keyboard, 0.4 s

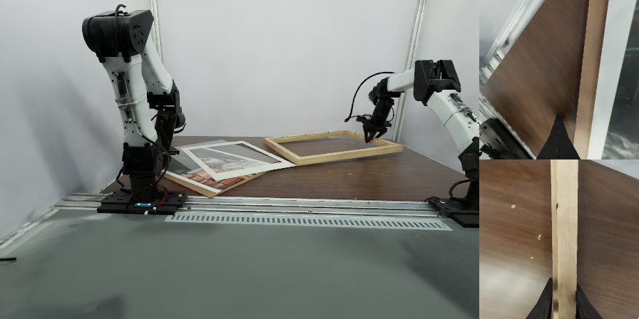R 577 269 1096, -4 95 32, 97 -4 25, 26. L -263 289 735, -27 96 -8, 64 24 73, 0. Camera 303, 0 31 95, 100 0 0

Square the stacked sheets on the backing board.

R> d4 f5 w3 q3 x14
